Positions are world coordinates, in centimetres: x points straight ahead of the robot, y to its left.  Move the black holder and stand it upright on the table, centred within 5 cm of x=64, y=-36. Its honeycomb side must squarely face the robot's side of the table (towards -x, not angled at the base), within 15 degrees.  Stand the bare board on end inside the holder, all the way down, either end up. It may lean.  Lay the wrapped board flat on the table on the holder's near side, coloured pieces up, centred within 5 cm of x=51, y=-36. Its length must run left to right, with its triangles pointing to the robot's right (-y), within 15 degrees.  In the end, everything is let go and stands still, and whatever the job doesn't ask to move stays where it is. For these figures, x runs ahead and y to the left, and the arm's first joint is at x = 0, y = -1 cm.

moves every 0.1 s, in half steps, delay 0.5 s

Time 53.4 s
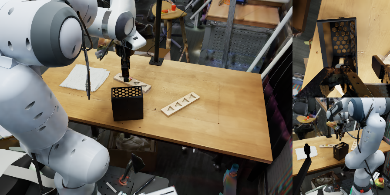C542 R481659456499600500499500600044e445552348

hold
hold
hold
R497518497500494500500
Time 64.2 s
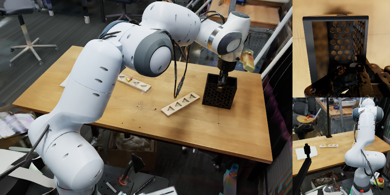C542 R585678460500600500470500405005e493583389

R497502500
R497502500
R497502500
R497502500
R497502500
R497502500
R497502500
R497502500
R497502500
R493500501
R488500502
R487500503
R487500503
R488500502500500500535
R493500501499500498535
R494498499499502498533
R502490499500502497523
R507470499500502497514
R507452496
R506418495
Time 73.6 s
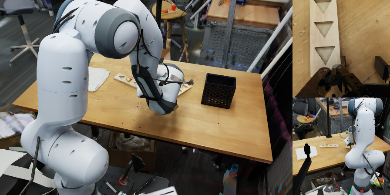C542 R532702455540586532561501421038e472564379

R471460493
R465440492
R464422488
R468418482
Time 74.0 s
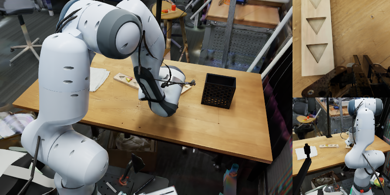C542 R534703453541586530560500420002e473564379

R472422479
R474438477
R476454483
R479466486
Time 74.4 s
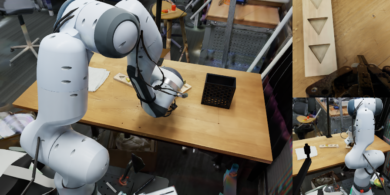C542 R532701455539587529559500420000e471563378

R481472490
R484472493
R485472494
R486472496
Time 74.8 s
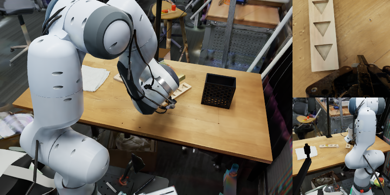C542 R531695453539587529560500420000e468560372

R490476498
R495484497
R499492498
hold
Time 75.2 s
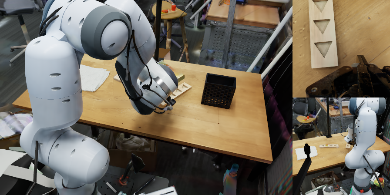C542 R530694453539587529560500420000e467559370

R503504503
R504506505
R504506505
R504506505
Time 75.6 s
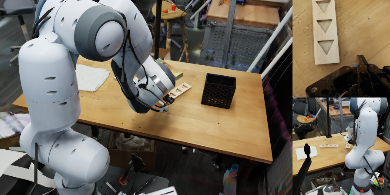C542 R528690452540587530560500420000e465557367

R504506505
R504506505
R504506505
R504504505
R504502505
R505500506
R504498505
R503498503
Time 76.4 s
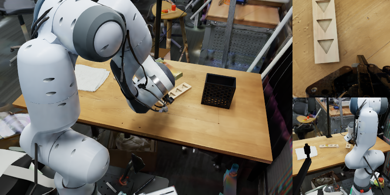C542 R528691451540587530560500420000e465557367

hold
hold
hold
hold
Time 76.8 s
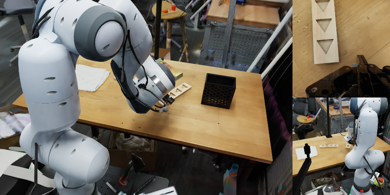C542 R529691452540587530560500420000e465558368

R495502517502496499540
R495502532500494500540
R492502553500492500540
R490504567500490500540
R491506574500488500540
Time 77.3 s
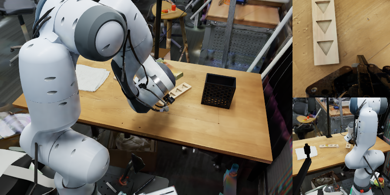C542 R529691452540587530560500420000e465558368

R492508576500488500540
R494510569500488500540
R496510565499488498538
R499520542499492498528
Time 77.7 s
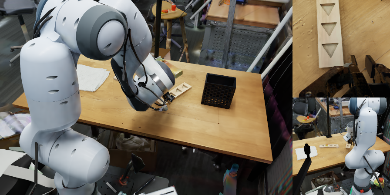C542 R528690459539587531562500422036e466559371

R500530526499494498519
R502544512499496498510
R502552506
R504552505
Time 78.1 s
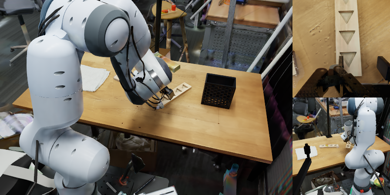C542 R527691468537587533565501424069e467561375

R504550505
R504542507
R504534507
R502524509503500500488
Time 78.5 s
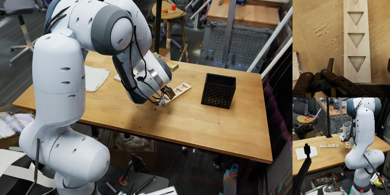C542 R526697470537587533567499426088e468564381

R502516506503500500488
R501510504501500502479
R501506502501498502489
R500502500503498503478
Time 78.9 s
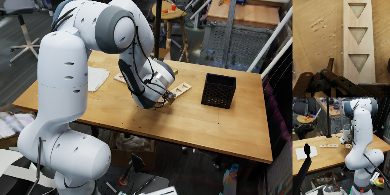C542 R526703470538587533567499426088e469567386

R501506494501500502488
R501506494501500502460
R498510491498500501460
R495510494498500501460
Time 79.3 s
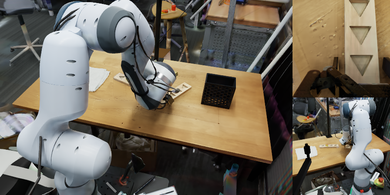C542 R527704471538587533567499426064e469569389

R496508495498500501460
R495500494498500501460
R492490494
R488472492
